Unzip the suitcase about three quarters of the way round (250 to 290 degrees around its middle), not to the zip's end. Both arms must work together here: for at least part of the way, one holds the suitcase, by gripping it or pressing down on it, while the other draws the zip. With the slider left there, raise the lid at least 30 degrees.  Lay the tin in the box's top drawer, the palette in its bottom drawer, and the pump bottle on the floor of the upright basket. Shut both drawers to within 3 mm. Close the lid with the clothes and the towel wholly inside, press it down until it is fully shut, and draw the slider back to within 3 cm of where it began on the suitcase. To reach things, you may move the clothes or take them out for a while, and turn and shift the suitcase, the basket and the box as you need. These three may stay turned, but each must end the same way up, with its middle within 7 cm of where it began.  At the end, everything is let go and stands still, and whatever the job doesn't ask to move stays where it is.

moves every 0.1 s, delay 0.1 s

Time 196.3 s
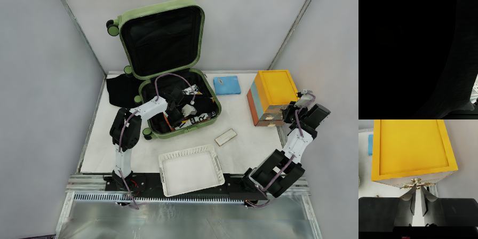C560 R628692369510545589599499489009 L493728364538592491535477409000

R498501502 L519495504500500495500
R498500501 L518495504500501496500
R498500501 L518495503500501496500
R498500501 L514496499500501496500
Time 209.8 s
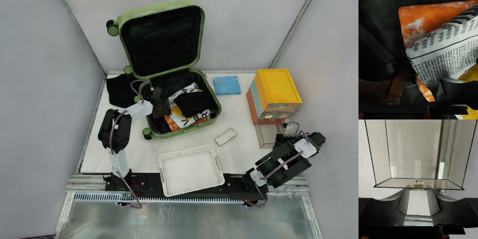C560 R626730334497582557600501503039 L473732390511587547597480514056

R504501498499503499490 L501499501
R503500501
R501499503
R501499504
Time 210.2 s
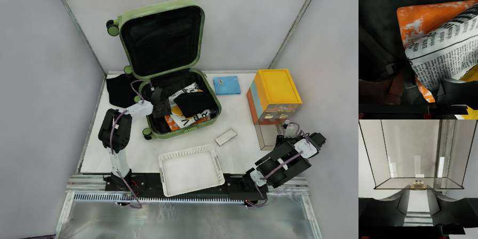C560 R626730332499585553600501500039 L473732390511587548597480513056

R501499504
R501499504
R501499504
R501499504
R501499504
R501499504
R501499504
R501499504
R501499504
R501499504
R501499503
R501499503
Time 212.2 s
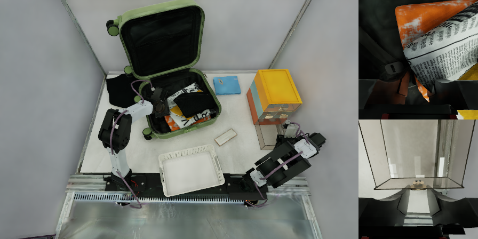C560 R627730332500584554600501499039 L473732390512587547597479513035

L498500501
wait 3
R500499500500499499523 L492499498499493505490
R500499501500499500523 L485498496498486510490
R500499500500499500523 L473495489497480514490
R497502499 L463492484497478517490
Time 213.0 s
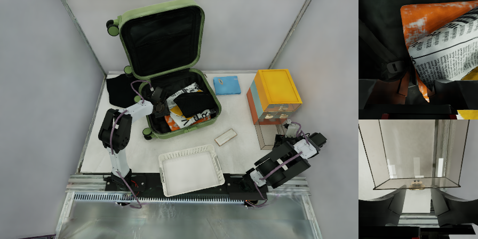C560 R628729333502583556600499498060 L472732389507588547597482519035

R488482492498498502500 L469479487499480516490
R481461485497498502500 L473467489499483516490
R473449488497496501500 L484448492503490514490
R467450494497495502500 L495432496508496510490
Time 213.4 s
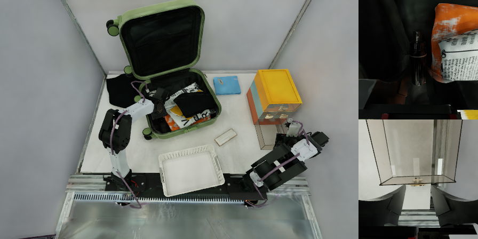C560 R627722332504582557600497498061 L465730386487590543593497535035

R453472499494493506500 L500429495510500508490
R443490502492492509500 L499430493510502506490
R444498501491494509500 L498437493510502505490
R449498499491496506500 L499446491508504505490
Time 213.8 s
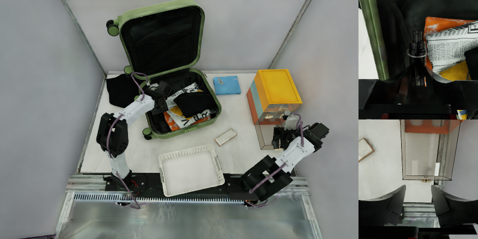C560 R617709336500581559600495506061 L467713386483586549594499534035

R452499498490498504500 L502452488508505506490
R454500498490498503500 L505454488508507506490
R456500501490499503500 L508461483506511505490
R460500503490501502500 L510467479505515504490
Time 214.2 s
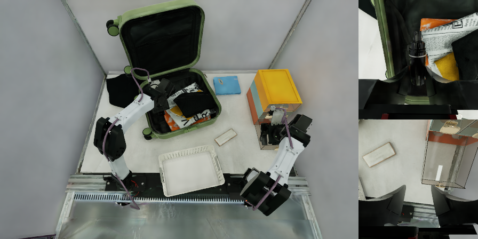C560 R601705339493581558599498515061 L470704383484583553596500530035

R464499506490501501500 L510473476503517503490
R468497513491502498460 L511479472502518503490
R473496519493504495460 L510487468500519503490
R474498524494504494467 L511493465498520503490
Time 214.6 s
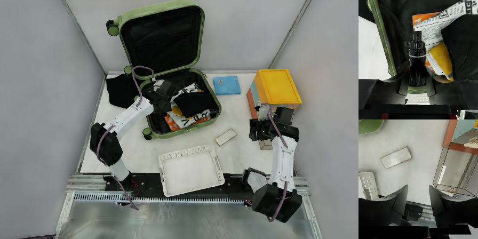C560 R587703344487583553597501522037 L474697377490581558599501516035

R486500520496506493493 L508494472499516502490
R488498524498506492492 L509493473499516501490
R486498528499506491500 L510493472499517501490
R478498534500503490500 L512493468499519501490
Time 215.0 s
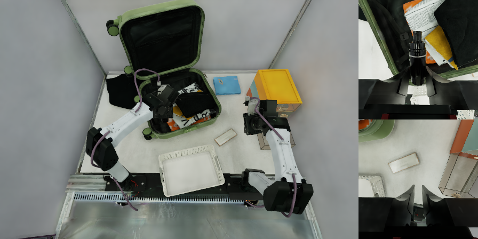C560 R578702350489586549597499523013 L477697368498583556600503499035

R485499528500503491500 L510493474500516500490
R486499528501504491500 L510493473500516500490
R485498530501504490500 L510494472499517500490
R477498535501502490500 L514494468499520500490
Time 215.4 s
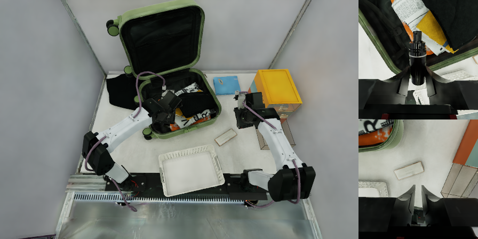C560 R571702357491587548597496525013 L481697361505583555599503487035

R484500527501502491500 L511494474499516500490
R486500527502503491495 L510494474499516500490
R485499528502503490495 L509495472499517501490
R476497534502501489500 L511496467499519501490
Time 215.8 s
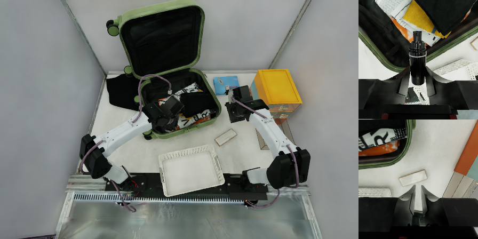C560 R562702366494588548596492527007 L485697353513584552596503471035

R473500536501500489500 L513496463498521501490
R474501535501500489500 L514495463498522500490
R477501533501501489500 L513496465498521500490
R478500531501501488492 L511496467498520501490
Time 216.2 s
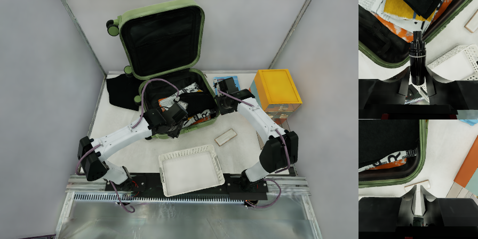C560 R552701377495587549595489530007 L490696345521585548589503455035

R479501528500501488492 L510496470498518501490
R480502526499501488500 L509496472499517500490
R481502525499501488500 L509495472499517500490
R491504514498501489500 L513495466498521500490
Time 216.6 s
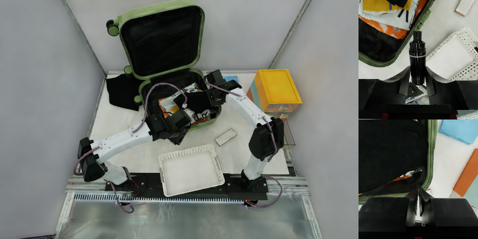C560 R542700388497586550594485531000 L494697336527587542581503441035

R500506504498502490500 L517495460498525500490
R508506495498502490500 L513495467498521500490
R509505495498502491500 L516498468498522499490
R508504496499502491500 L517500470498523499490
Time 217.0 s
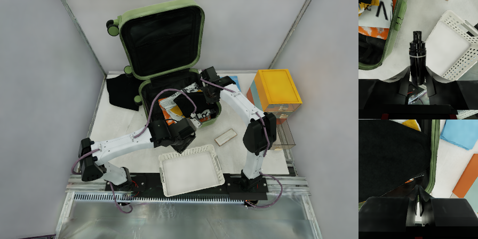C560 R539700391499587550593483532000 L499697326533588534568502427035

R507504497499502492500 L523508467498524499490
R506504498499501493500 L527515465497524499490
R504503499500501495500 L528527471498517499490
R503502500500501496500 L526537477499511499490
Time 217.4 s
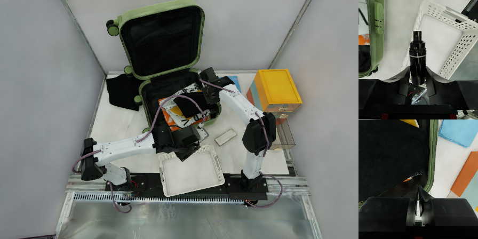C560 R540700390504587549593479531000 L504699317538589524552501415035

R502501501 L522536482500506498490
L520536486500503496490
L519535489501501494490
L517538490501500494490
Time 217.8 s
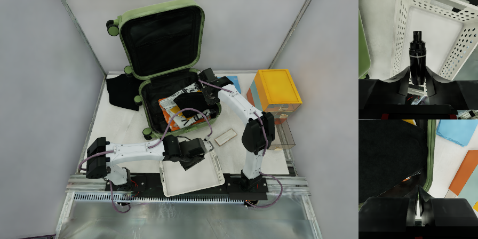C560 R541701390507587549592475530000 L507713310537591520545501411035

L515529493501500495490
L513525495502499494490
L512520497502499493490
L508519497502499494490
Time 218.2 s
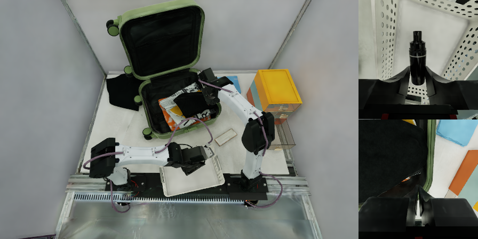C560 R541701390507587549592475530000 L508722308537591519545500411035

L507518497502499495490
L508514498502499496490
L508510499502499496490
L505508499502499496490
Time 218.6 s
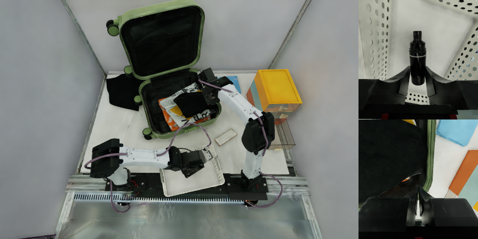C560 R541701390507587549592475530000 L508728307538591519545500411035

L502507500502499496490
L499507499502499497490
L499506499502500497490
L501504500502500496490
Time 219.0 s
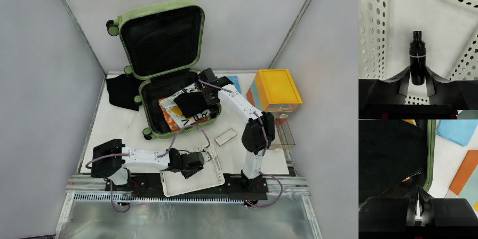C560 R541701390507587549592475530000 L507731306538591519545500411035

L502502500502500496490
L504499501502500496490
L505496501502500496490
L505496501502500496490
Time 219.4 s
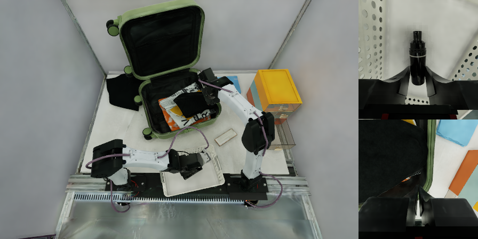C560 R541701390507587549592476531000 L507733306538591519545500411035

L505496501502500496490
L504496501502500496490
L504496500501500497490
L503495500
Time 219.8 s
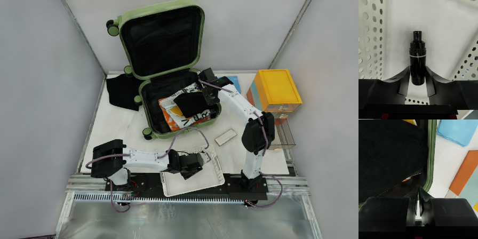C560 R541701390507587549592476531000 L507734306539590520545500411035

L503495500
L502495501
L501497500
hold
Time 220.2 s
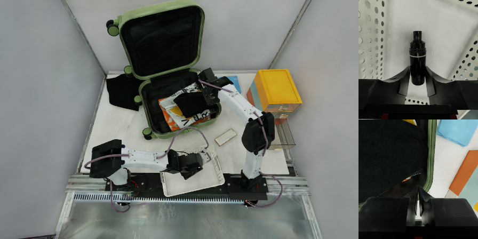C560 R541701390507587549592476531000 L508732306541589520545500411035

hold
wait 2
R502513501502506501500 L500501500500500500522
R504527503503512501500 L500501500500500500522
R506539507504518501500 L500501500500500500521
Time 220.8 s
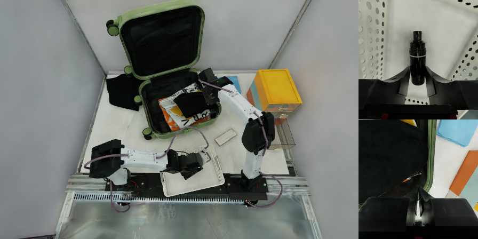C560 R540702391506587549593477529000 L508732306541589520545500411044

R508545510504521500500
R507539511504517500500 L492488499
R507536508503513499500 L485474498
R509532503501509498500 L479462497
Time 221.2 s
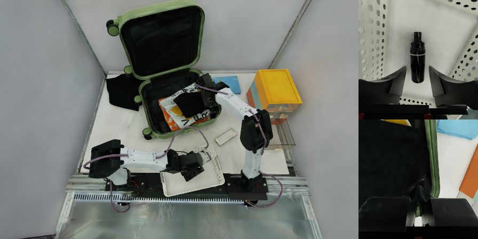C560 R540713393512585551597479514000 L508730306543588521545499411056

R508524501501507498500 L480467497
R509525500501506498500 L487467498500500504500
R510529498500505497500 L492467500499500506500
R511533496500505497500 L494462500499500507500
